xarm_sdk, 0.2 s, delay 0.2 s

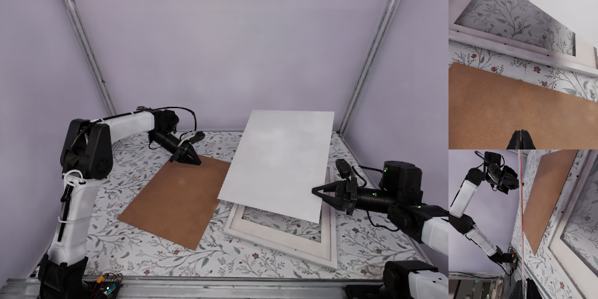R 208 -238 180, 37 90 -21, 21 -30 -93, 1. L 400 120 115, -19 -77 -61, -98 12 16, 0. Camera -179 3 650, 77 2 -63, 2 -100 -2
right.set_servo_cartesian([207.9, -237.6, 180.2, -102.7, -17.5, -18.6])
right.set_gripper_position(12)
left.set_servo_cartesian([400.2, 120.4, 114.9, 165.6, -51.3, -85.7])
left.set_gripper_position(0)

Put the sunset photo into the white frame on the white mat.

right.set_servo_cartesian([182.4, -271.9, 131.3, -105.5, -2.7, -16.6])
right.set_gripper_position(0)
left.set_servo_cartesian([404.9, 97.4, 140.5, 178.9, -59.5, -102.4])
